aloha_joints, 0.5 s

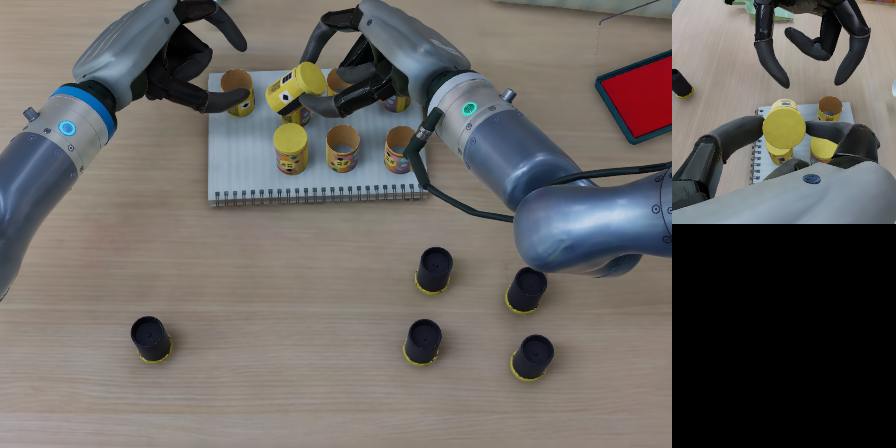R joints 65 -101 9 -72 -38 47 10, 458 22 127, -9 82 -57, 99 4 -10, 30, tips 15 57 144, 12 121 144, 1 82 87, -17 76 79, -36 79 73. L joints -54 -105 2 -55 58 56 -36, 481 81 113, 6 -95 -31, 100 8 -4, 44, tips 12 46 144, 14 127 145, 21 79 98, 37 78 84, 54 84 80. Camera -8 2 879, 41 -1 -91, 0 -100 1
[-0.938, -1.836, 0.040, -0.967, 1.012, 0.974, -0.622, 0.47, 0.012, 0.046, 0.144, 0.014, 0.127, 0.145, 0.021, 0.079, 0.098, 0.037, 0.078, 0.084, 0.054, 0.084, 0.080, 1.129, -1.758, 0.160, -1.260, -0.660, 0.825, 0.169, 0.31, 0.015, 0.057, 0.144, 0.012, 0.121, 0.144, 0.001, 0.082, 0.087, -0.017, 0.076, 0.079, -0.036, 0.079, 0.073]

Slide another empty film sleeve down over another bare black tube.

[-1.053, -1.806, 0.057, -0.962, 0.859, 0.853, -0.315, 0.54, 0.012, 0.047, 0.144, 0.014, 0.126, 0.144, 0.021, 0.079, 0.098, 0.037, 0.078, 0.084, 0.054, 0.084, 0.080, 1.395, -1.723, 0.082, -1.283, -0.263, 0.842, -0.224, 0.27, 0.015, 0.057, 0.144, 0.012, 0.121, 0.144, 0.001, 0.082, 0.087, -0.017, 0.076, 0.079, -0.036, 0.079, 0.073]
